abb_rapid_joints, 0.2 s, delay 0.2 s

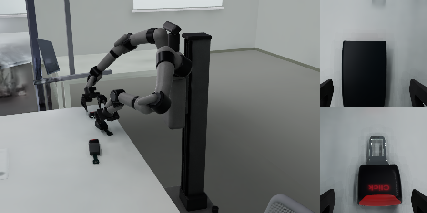R joints -68 54 -97 -62 43 -36 -61, 439 -249 45, -9 67 -74, 99 12 -1, 75. L joints -33 45 -60 -127 33 47 -13, 403 -45 45, 17 -63 -76, -96 -29 2, 75. Torso joints 520. Base. Camera 611 1873 825, -25 -91 -34, -97 26 0
T_ROB_R: MoveAbsJ [-68.3,53.6,-97.1,-62.2,42.7,-35.8,-60.6], vmax, fine, tool0;
T_ROB_R: g_MoveTo 75.2;
T_ROB_L: MoveAbsJ [-33.0,45.4,-59.5,-127.0,33.3,46.7,-13.3], vmax, fine, tool0;
T_ROB_L: g_MoveTo 75.4;
Set_torso [520.0];
Set_base [0.0,0.0,0.0];

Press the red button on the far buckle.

T_ROB_R: MoveAbsJ [-74.3,54.3,-98.8,-70.4,39.9,-33.3,-55.5], vmax, fine, tool0;
T_ROB_R: g_MoveTo 68.4;
T_ROB_L: MoveAbsJ [-36.6,51.5,-57.0,-128.5,33.8,43.3,-21.0], vmax, fine, tool0;
T_ROB_L: g_MoveTo 76.3;
Set_base [0.0,0.0,-0.1];
